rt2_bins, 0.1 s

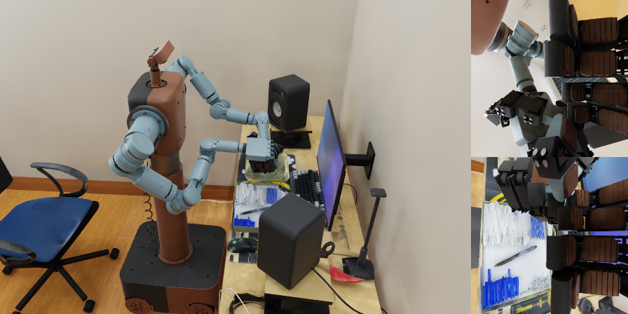R 481 -72 245, 1 32 -95, -92 37 12, 0, tips -70 -85 94, -68 -97 102, -40 -87 81, -14 -82 62, 5 -92 53. L 462 -72 246, -43 -60 67, -14 -69 -71, 4, tips -71 89 92, -68 103 101, -41 102 93, -12 82 60, 8 92 54. Camera 495 -1561 1272, -9 82 -56, 99 10 0

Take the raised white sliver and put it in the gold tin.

0 128 127 127 127 129 127 255 128 128 128 128 128 128 128 128 128 128 128 128 128 128 128 129 128 127 128 128 128 222 128 126 130 128 129 128 126 136 134 128 128 128 128 128 128
